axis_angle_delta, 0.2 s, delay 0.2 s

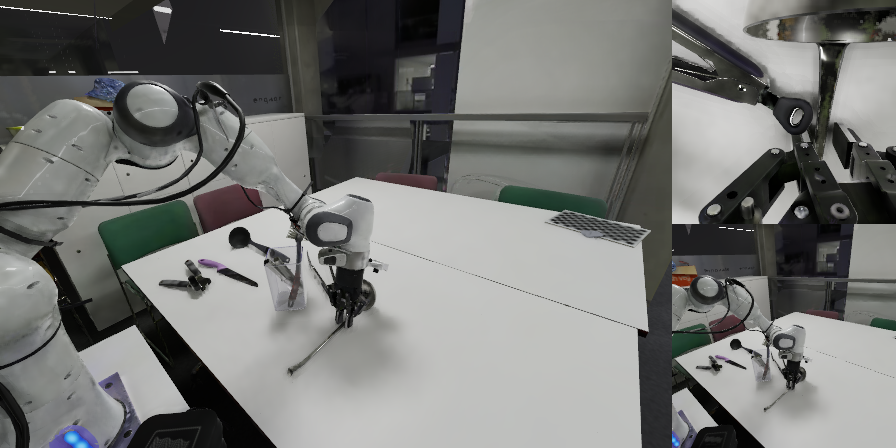R 546 -159 14, -26 -1 -97, 4 -100 0, 26. Camera 107 -586 586, 65 64 -42, 68 -73 -6

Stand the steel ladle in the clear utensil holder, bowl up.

position: -0.1 0.0 0.0; rotation: 0.41 -0.88 -0.25 0.1; gripper: 0.0
